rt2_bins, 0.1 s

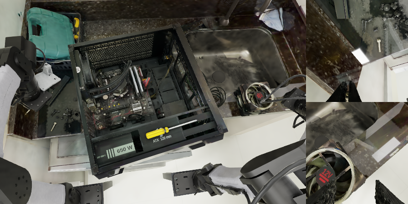R 234 -577 169, 53 -40 -75, -65 -76 -5, 43. L 310 312 150, -1 31 -95, -60 -76 -24, 6. Camera 60 -2 739, 34 -12 -93, -13 -99 8

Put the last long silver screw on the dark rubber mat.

0 128 128 128 128 128 128 137 123 130 111 125 131 136 248
